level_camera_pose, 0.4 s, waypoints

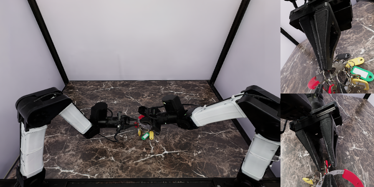R 10 561 441, -85 48 24, 15 -22 96, 2. L -28 582 448, 97 19 13, 0 56 -83, 19. Camera 656, 0 65 76, 100 0 0
R502640360415548524515478596002 L493645362597519513500556417019

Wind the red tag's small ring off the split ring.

R502641360415548523514478597000 L492646361598518511499555417018
